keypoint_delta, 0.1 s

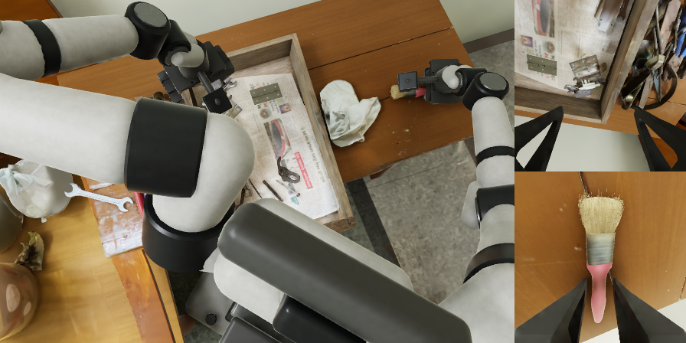R 435 892 449, -1 97 23, -3 -23 97, 33. L -118 736 377, 0 100 1, -86 0 -51, 89. Camera 912, 0 97 26, 100 0 0

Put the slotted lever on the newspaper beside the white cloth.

R498478496504500488495502497 L514509490536499519465499481
